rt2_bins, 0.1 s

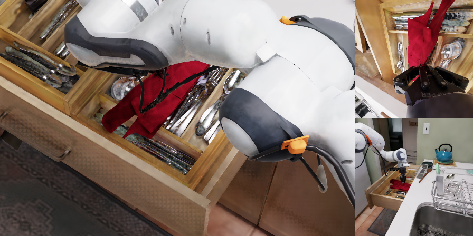R 641 91 -110, -28 -32 -91, 80 45 -40, 9. Camera -60 448 1027, 45 -25 -86, -49 -87 0

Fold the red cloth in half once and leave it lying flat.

0 128 128 127 128 128 128 255
